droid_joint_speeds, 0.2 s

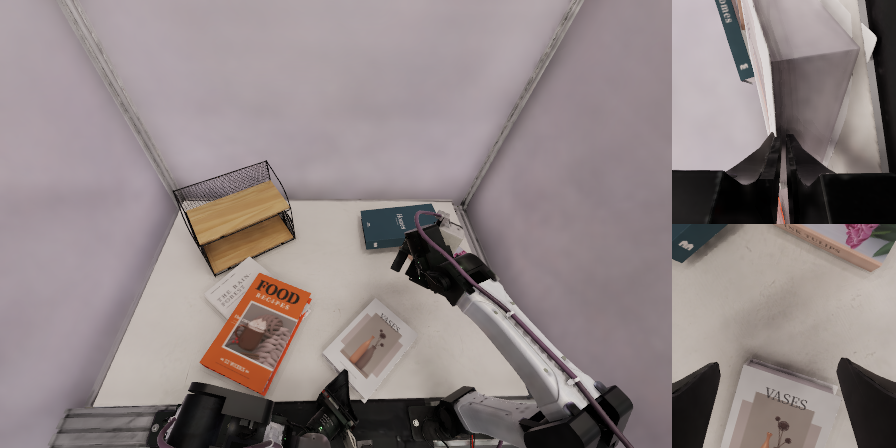R joints 24 73 71 -53 28 45, 304 -237 208, 66 -24 -72, -46 -88 -13, 88. L joints -101 115 27 70 -53 75, 94 -52 42, 68 -70 -24, -17 17 -97, 6. Camera -68 1 836, 64 -4 -77, -2 -100 3

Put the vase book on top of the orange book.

[0.00, 0.00, 0.00, 0.00, 0.00, 0.00, 0.00, 0.03, -0.17, 0.00, 0.16, 0.00, 0.28, 0.99]
